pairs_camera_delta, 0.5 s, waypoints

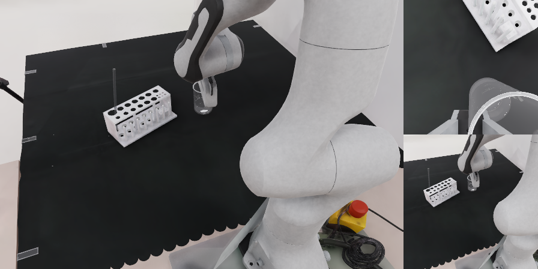R 11 -122 985, -1 69 72, -17 -71 68, 3. Camera 742, 2 -71 -71

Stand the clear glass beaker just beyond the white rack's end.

position x=-74 y=-57 z=+99 rotation rx=-1.4 ry=-8.4 rz=-7.8 grip=-3
